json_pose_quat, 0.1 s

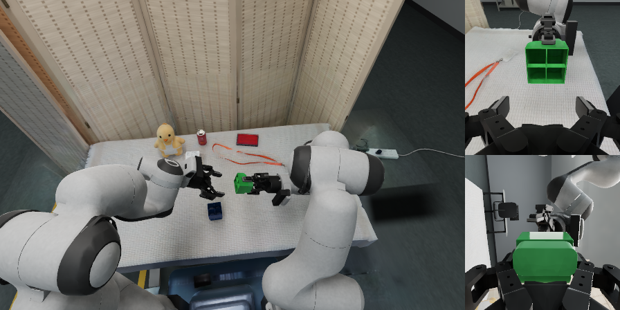R 413 -108 226, -7 96 26, 2 -26 97, 60. L 414 -18 230, 7 -80 -59, -100 -8 -1, 85. Camera -100 -53 1078, 62 -2 -79, -6 -100 -2
{"right": {"position": [0.413, -0.108, 0.226], "rotation": [0.030, 0.022, -0.608, -0.793], "gripper": 0.060}, "left": {"position": [0.414, -0.018, 0.230], "rotation": [0.303, 0.655, -0.606, 0.334], "gripper": 0.085}}

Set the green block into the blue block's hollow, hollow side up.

{"right": {"rotation": [0.030, 0.022, -0.607, -0.794], "gripper": 0.020}, "left": {"position": [0.411, -0.034, 0.245], "rotation": [0.349, 0.630, -0.585, 0.374]}}
